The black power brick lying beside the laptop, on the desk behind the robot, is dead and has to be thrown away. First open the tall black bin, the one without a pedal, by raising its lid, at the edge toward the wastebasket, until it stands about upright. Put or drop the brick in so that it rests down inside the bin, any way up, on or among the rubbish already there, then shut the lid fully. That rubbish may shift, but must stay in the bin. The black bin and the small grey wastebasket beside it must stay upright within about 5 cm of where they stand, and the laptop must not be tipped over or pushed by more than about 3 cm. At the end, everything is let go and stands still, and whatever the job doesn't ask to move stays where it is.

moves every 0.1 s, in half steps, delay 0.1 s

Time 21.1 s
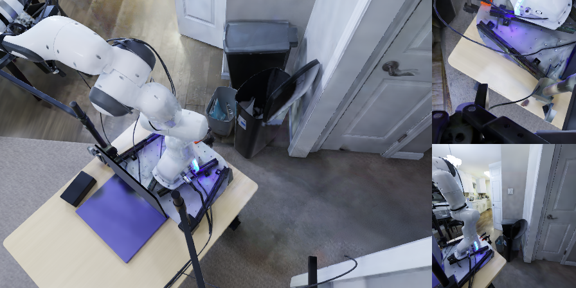C563 R376717432551585487484495401087e440669384

R458496422506472500500
R456496422506472502500
R454498424506472502500
R454498426506470504500
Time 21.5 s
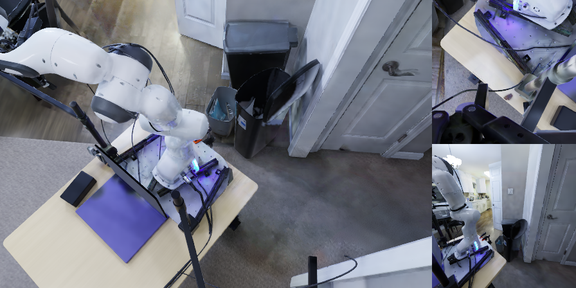C563 R369716419551586495501494400087e440670380

R452500428508470504500
R450500427508470504500
R447500429508470504500
R445502429508472506500
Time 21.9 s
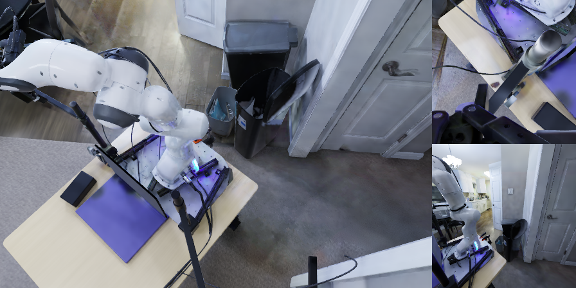C563 R363716405549587504518494402087e439671377

R443504431508472506500
R443506433508472506500
R443516435508472504500
R443524435508472504500
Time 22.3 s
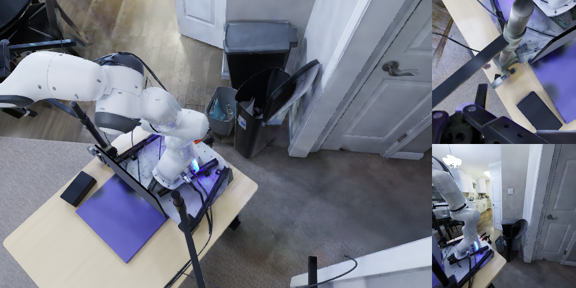C563 R356716392545589511534495406087e438672373

R443532437508474504500
R447546441508476506500
R449556445508478506500
R453564448508478506500
